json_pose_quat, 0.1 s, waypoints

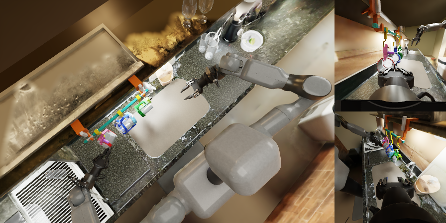R 389 -187 267, 20 67 -71, 96 -28 1, 49. L 424 313 185, 45 -88 -17, -89 -46 0, 8. Camera 132 133 1272, 23 -18 -96, -62 -79 0
{"right": {"position": [0.389, -0.187, 0.267], "rotation": [0.225, -0.739, -0.557, -0.306], "gripper": 0.049}, "left": {"position": [0.424, 0.313, 0.185], "rotation": [0.336, 0.653, -0.396, 0.552], "gripper": 0.008}}

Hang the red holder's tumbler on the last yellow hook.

{"right": {"position": [0.389, -0.186, 0.267], "rotation": [0.226, -0.738, -0.557, -0.307]}, "left": {"position": [0.425, 0.315, 0.171], "rotation": [0.336, 0.657, -0.394, 0.548], "gripper": 0.000}}
